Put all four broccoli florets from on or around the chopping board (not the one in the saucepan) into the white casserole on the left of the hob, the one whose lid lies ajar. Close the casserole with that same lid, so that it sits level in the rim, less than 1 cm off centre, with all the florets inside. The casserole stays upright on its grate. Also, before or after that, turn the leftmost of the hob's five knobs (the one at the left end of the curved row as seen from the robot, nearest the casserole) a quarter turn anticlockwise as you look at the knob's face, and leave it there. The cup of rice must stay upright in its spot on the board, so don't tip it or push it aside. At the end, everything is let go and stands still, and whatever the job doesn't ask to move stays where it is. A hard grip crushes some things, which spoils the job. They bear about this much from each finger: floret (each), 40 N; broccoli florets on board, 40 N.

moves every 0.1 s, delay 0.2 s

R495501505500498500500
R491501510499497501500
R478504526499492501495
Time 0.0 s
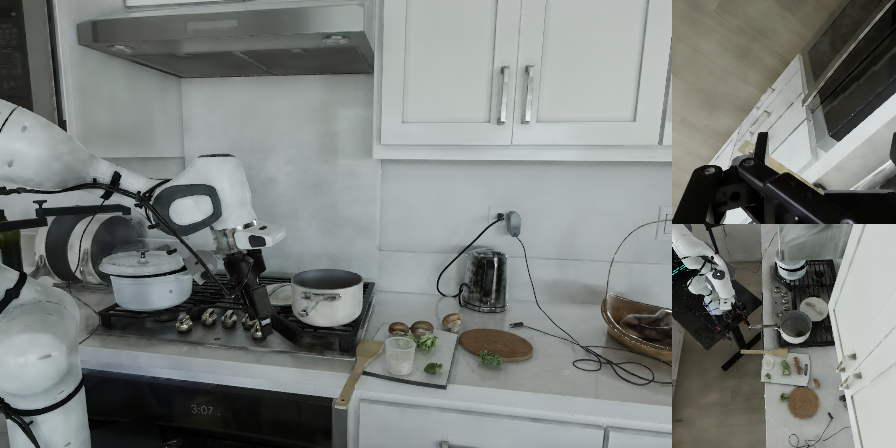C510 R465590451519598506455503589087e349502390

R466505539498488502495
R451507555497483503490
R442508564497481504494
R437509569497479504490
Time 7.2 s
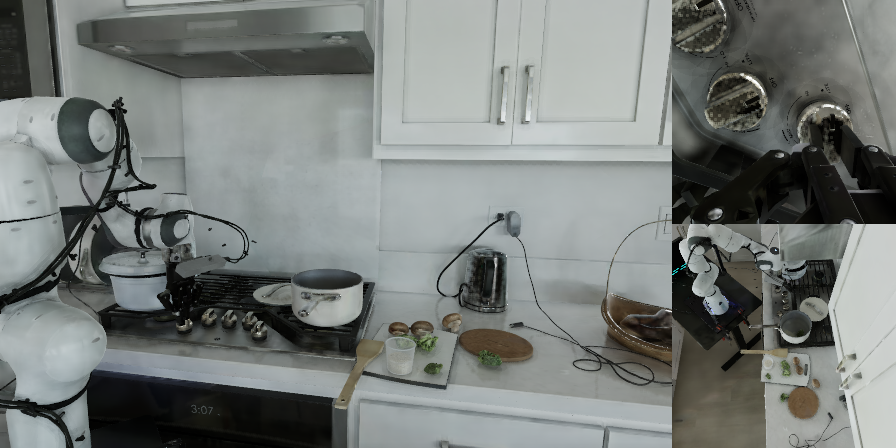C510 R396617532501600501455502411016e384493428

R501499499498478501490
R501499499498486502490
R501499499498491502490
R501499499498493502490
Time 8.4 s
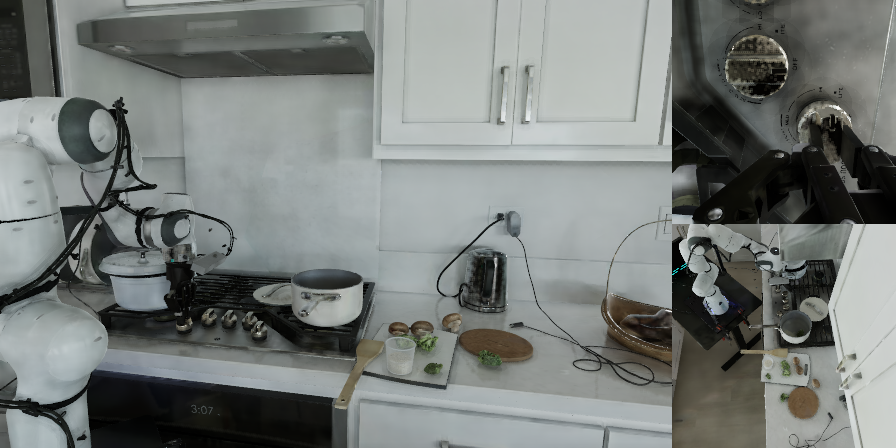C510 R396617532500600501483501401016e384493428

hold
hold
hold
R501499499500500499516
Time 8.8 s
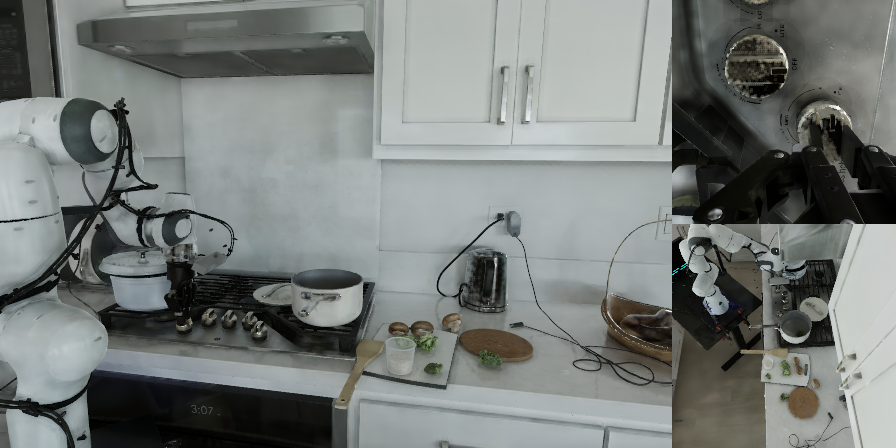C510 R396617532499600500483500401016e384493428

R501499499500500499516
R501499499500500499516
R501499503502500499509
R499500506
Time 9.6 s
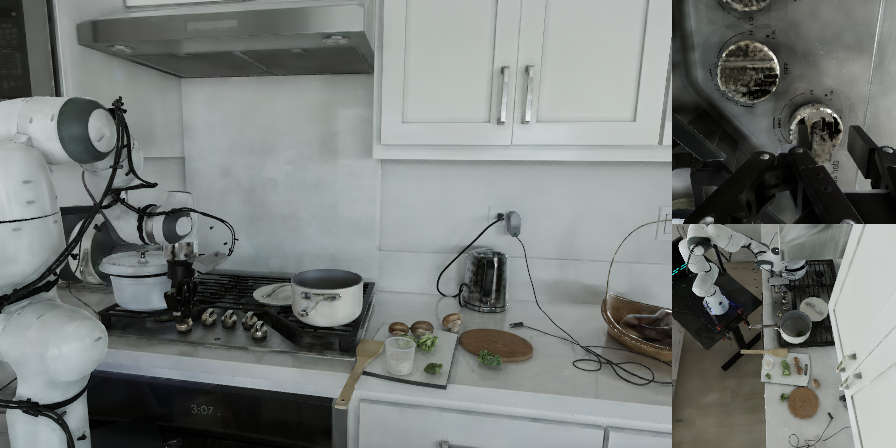C510 R397616530499600498482498402032e384493427

R499504502
R499503501
R500495500
R501487500
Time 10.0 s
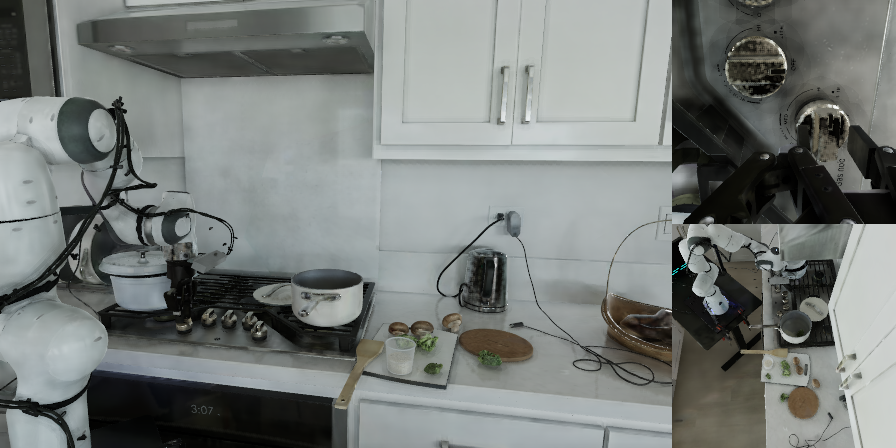C510 R396616531500600500483500401032e384493427

R501467500500503501500
R501447500501504502500
R499423499502510506512
R497406498503514510512
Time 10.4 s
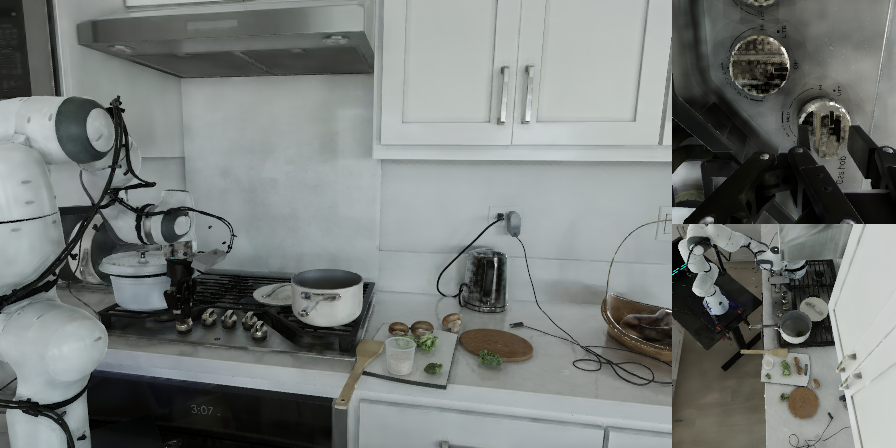C510 R397614532500600501483501402032e383493426

R490401503504517513519
R483402507505519514511
R470416517505521515520
R460429526505521516511
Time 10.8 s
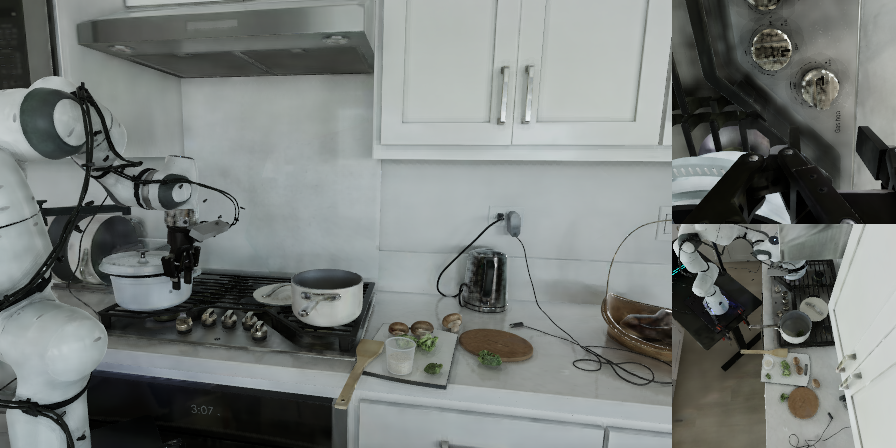C510 R395586534492599508468505405053e378492416

R447447538504521517520
R436460547503521517513
R431475551502519516518
R432486556503517515511
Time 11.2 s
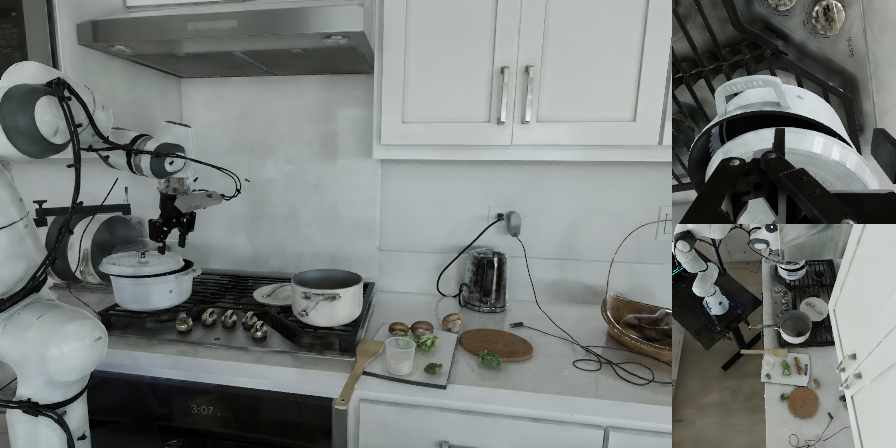C510 R383567543482596519449507415071e377492413

R442493552502514514509
R451497546502512512500
R466496535501509510500
R475495527500507508500
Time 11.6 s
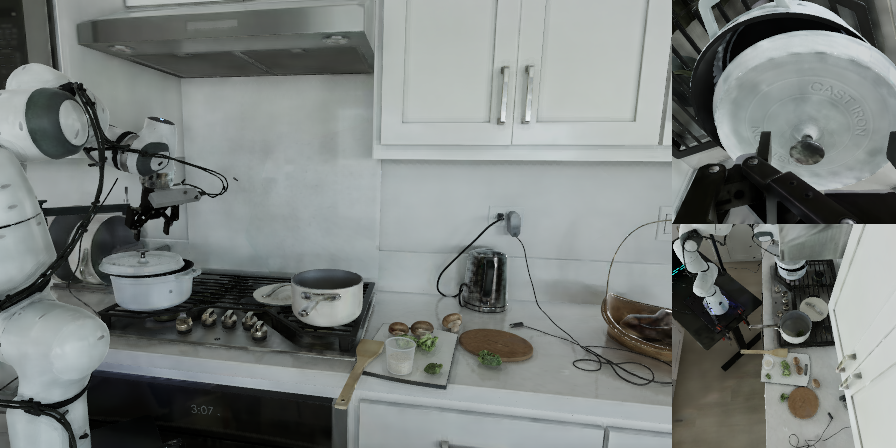C510 R365565557475593526436505423086e378492419

R484494517499505506500
R490493511499503505500
R493494508499502504500
R494494506499502504500
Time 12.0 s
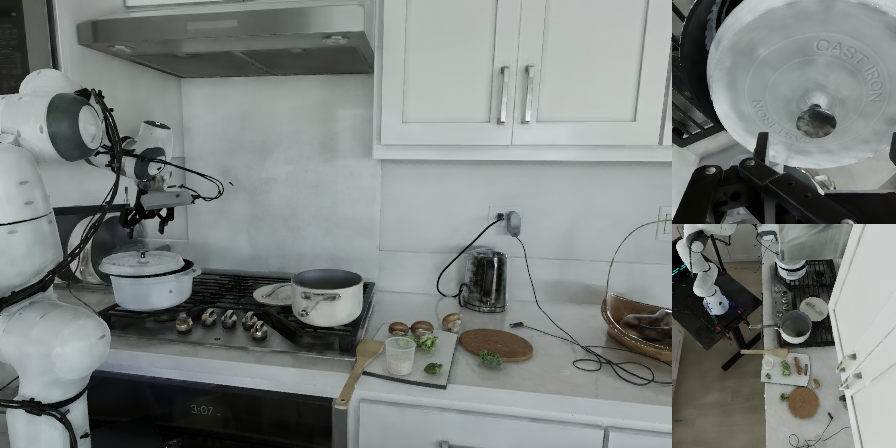C510 R360565562473592528433502426086e379493424

R494495505499502504500
R494495505499502503500
R495496504499501503500
R496497502
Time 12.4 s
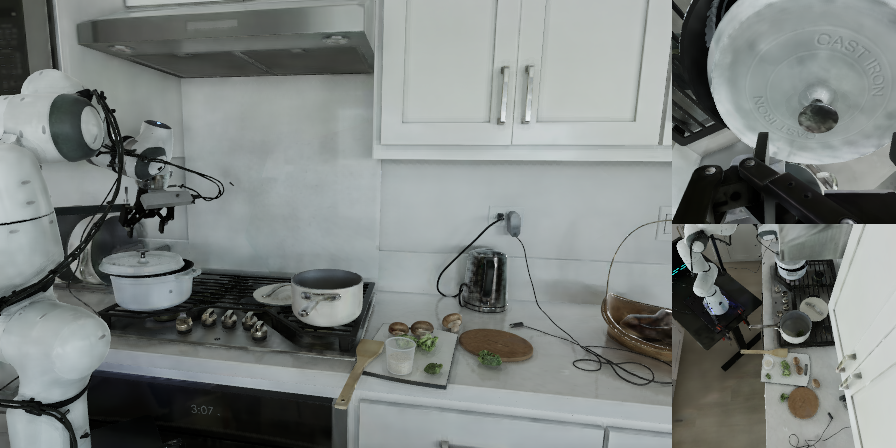C510 R360564562472592528432502427086e380493424

R497499500
hold
R500500497
R500500497
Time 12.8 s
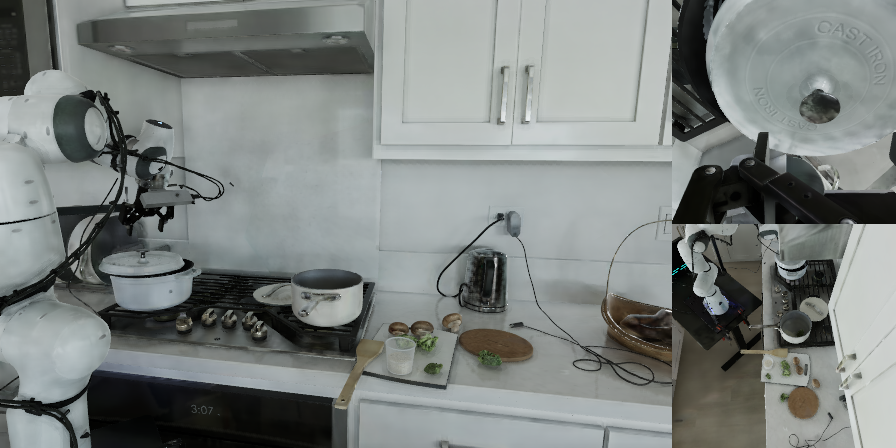C510 R359563564470591528431500428086e380493425

R501500498
R501500498
hold
hold
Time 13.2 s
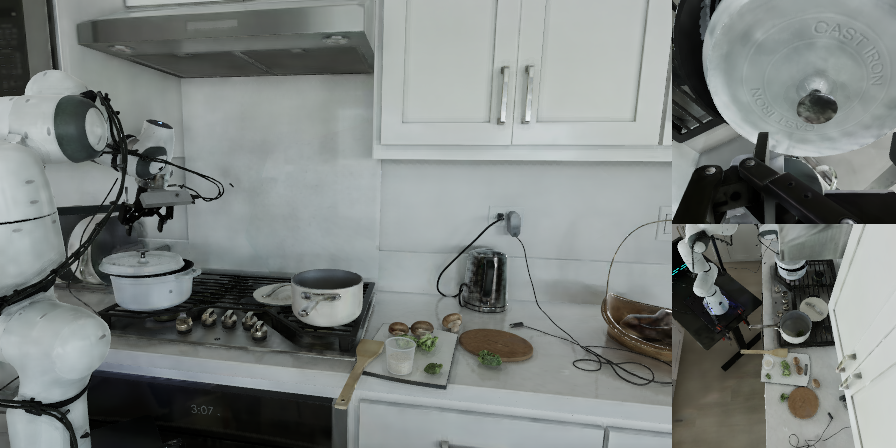C510 R358564564470591527431499427086e380493426

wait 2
R500505500
R499510502
R495522505
R492534508
R490540511
R489542514
R491535513
